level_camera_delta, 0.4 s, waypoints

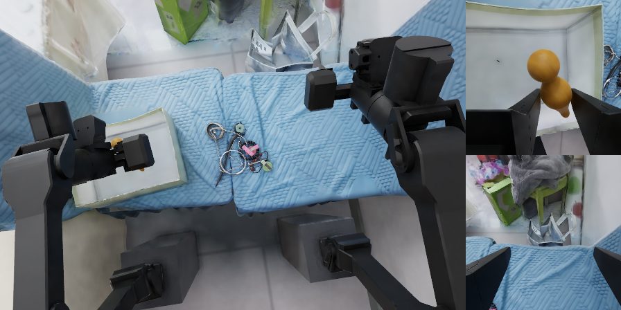R 204 493 241, -10 64 76, 99 0 14, 86. L -222 629 100, 22 94 26, 94 -27 19, 26. Camera 776, 1 99 17, 100 -1 0

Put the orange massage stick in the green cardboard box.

R500500500500500500501 L484588497500502501490
